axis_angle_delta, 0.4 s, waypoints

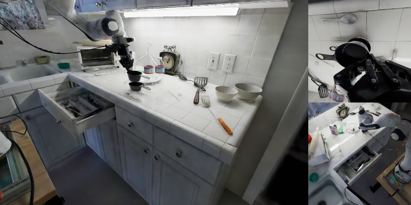R 717 12 326, 14 -21 -97, 2 98 -21, 4. Camera 127 -760 605, 65 60 -46, 69 -73 1

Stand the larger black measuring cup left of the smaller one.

position: -5.6 12.5 -1.0; rotation: -0.41 -0.08 0.91 5.1; gripper: 0.0
